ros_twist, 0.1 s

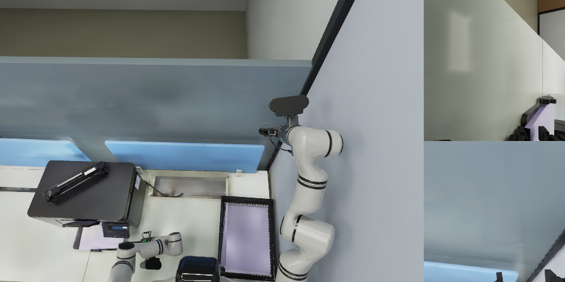R 520 -229 601, 61 8 -79, 15 -99 2, 62. L 193 405 22, -2 86 -51, -2 51 86, 22. Camera 75 -43 1294, 49 2 -87, 3 -100 -1

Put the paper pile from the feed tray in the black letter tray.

right_twist: {linear: {x: 0.000, y: 0.000, z: 0.000}, angular: {x: 0.00, y: 0.00, z: 0.00}}
right_gripper: {position: 0.062}
left_twist: {linear: {x: -0.001, y: -0.005, z: 0.000}, angular: {x: 0.00, y: 0.00, z: 0.00}}
left_gripper: {position: 0.022}
